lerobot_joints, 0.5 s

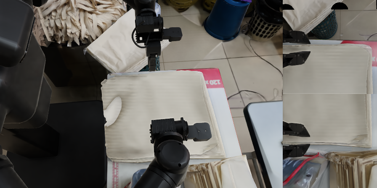R joints -83 -51 91 -96 -161 41 -74, 434 -193 96, 1 1 -100, 1 -100 -1, 23. L joints -76 55 -82 -101 162 41 81, 426 186 92, 0 -2 -100, 2 -100 2, 24. Camera 348 -342 886, 3 44 -90, 100 -7 0
{"right_j1.pos": -83.3, "right_j2.pos": -50.8, "right_j3.pos": 91.3, "right_j4.pos": -96.0, "right_j5.pos": -161.2, "right_j6.pos": 41.0, "right_j7.pos": -74.0, "right_grip.pos": 21, "left_j1.pos": -76.5, "left_j2.pos": 54.8, "left_j3.pos": -82.1, "left_j4.pos": -101.4, "left_j5.pos": 161.9, "left_j6.pos": 40.7, "left_j7.pos": 81.5, "left_grip.pos": 22}

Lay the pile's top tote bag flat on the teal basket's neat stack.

{"right_j1.pos": -82.8, "right_j2.pos": -49.9, "right_j3.pos": 95.4, "right_j4.pos": -93.8, "right_j5.pos": -157.1, "right_j6.pos": 40.8, "right_j7.pos": -68.3, "right_grip.pos": 20, "left_j1.pos": -77.0, "left_j2.pos": 54.0, "left_j3.pos": -86.7, "left_j4.pos": -98.7, "left_j5.pos": 157.2, "left_j6.pos": 41.4, "left_j7.pos": 76.2, "left_grip.pos": 21}
